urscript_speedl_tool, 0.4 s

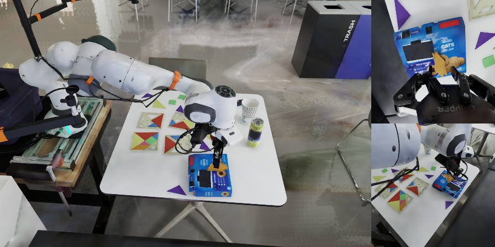R 129 832 732, 0 100 0, 25 0 97, 53. Camera 920, 0 65 76, 100 0 0

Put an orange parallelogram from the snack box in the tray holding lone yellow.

speedl(in_tool([0.000, 0.001, 0.003, 0.00, 0.00, 0.00]), a=5)
rq_move(102)
